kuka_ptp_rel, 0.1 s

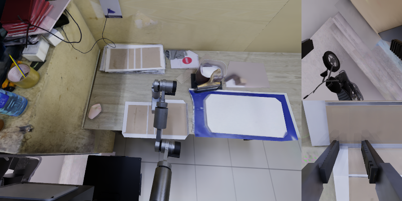R joints 150 -80 -93 -55 8 114 86, 507 -367 21, 2 -1 -100, -100 0 -2, 27. L joints -155 -48 102 -130 -90 143 -24, 339 477 339, 31 0 -95, -63 -74 -21, 92. Camera 216 -367 886, 35 4 -94, 4 -100 -2

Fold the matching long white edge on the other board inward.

R: PTP_REL {A1 0.65, A2 0.19, A3 -0.01, A4 1.62, A5 -0.04, A6 -0.40, A7 -0.63}
R: GRIP(46.8)
